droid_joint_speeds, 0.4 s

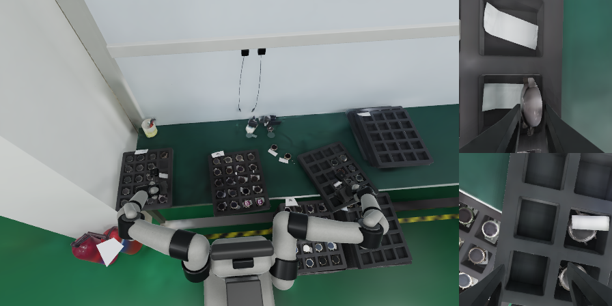R joints -26 102 -49 -88 52 9 -44, 295 -567 88, 30 18 -94, 46 -89 -3, 57. L joints -67 60 -96 -72 106 18 -9, 437 372 38, 44 -20 -88, 2 -97 23, 22. Camera -90 33 1316, 49 -3 -87, -9 -100 -1

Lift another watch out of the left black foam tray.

[-0.14, 0.13, -0.17, -0.41, 0.00, -0.15, 0.13, 0.36, 0.04, -0.03, 0.00, 0.05, -0.02, -0.03, -0.02, 0.82]
